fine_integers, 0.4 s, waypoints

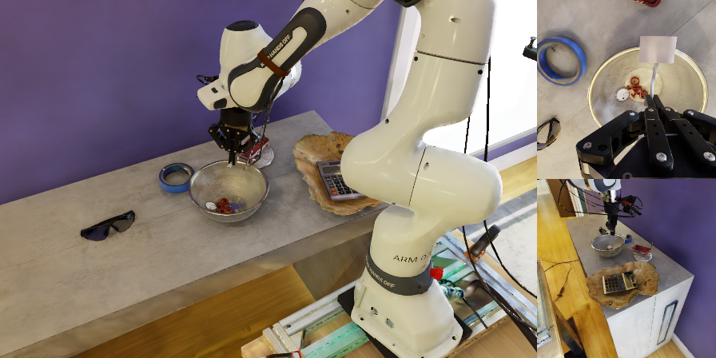R 485 84 133, -3 13 -99, -73 -68 -7, 4. Camera -431 562 1032, 62 -39 -68, -53 -85 0
48473,8390,13323,-27820,12071,1198,368

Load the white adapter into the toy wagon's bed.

57345,189,11856,-25446,17145,1233,10
